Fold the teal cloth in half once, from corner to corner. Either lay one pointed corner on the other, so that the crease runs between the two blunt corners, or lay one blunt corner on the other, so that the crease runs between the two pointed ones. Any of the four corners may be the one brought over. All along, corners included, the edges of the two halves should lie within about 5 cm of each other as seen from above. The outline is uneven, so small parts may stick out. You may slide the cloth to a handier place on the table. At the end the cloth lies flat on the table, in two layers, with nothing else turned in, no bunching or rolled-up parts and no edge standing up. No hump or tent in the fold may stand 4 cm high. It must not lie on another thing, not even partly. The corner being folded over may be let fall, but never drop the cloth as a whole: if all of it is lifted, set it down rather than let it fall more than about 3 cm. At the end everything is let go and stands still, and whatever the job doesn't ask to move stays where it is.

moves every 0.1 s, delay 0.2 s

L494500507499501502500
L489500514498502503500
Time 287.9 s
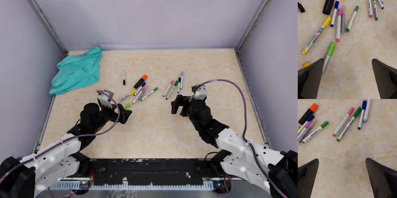C561 R534689350478532592594533511088 L465691346551536578586477455087

L477500530496504507495
L471494543495508509495
L467488555495513511490
L465489558495517512493
L465495555493521514489
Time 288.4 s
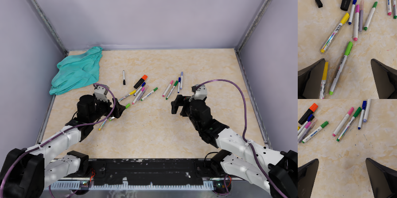C561 R534689350478532592594533511088 L452694358543547577590481461081

L464500552491522516494
L463504550489523517489
L462506549487523518493
L460511547484523520486
L459516544482522522491
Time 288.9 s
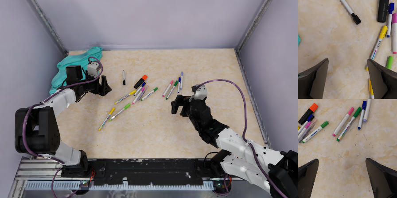C561 R534689350478532592594533511088 L435695382543562566587492451067

L462520535480521522486
L462523527479520523492
L470520511481516520491
L477516500483513516500
L487509486487509510500
